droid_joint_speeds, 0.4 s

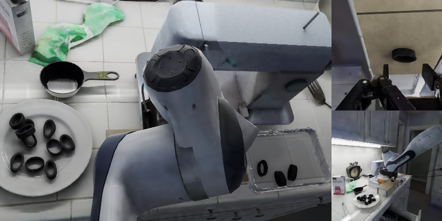R joints 49 41 -56 -102 1 127 92, 650 -91 111, -1 -53 -85, 100 -2 0, 54. Camera 457 198 709, 41 -27 -87, -12 -96 25

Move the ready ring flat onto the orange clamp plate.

[-0.04, 0.07, 0.04, 0.00, 0.05, 0.05, 0.03, 0.39]
